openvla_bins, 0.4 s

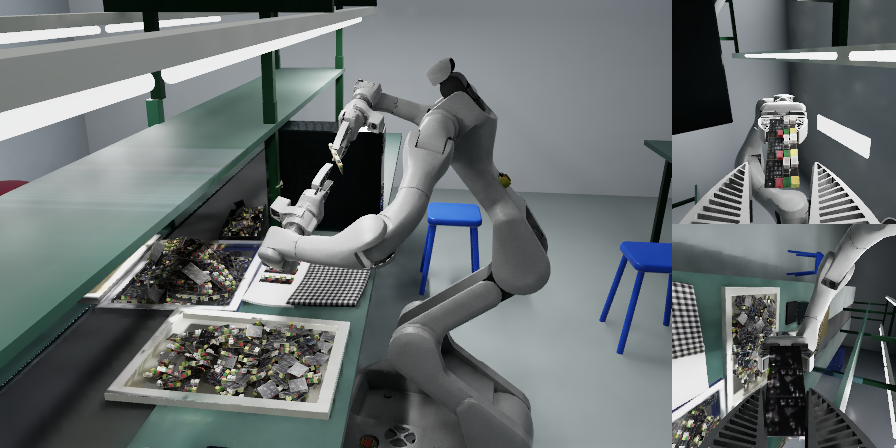R 2 -218 1866, -32 69 -65, -1 -69 -72, 38. L -22 -140 1790, 36 -67 65, -1 -70 -72, 56. Base. Camera 841, 0 -94 -34

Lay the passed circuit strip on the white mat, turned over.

128 128 128 128 128 128 72 141 107 148 131 132 125 120 128 128 128
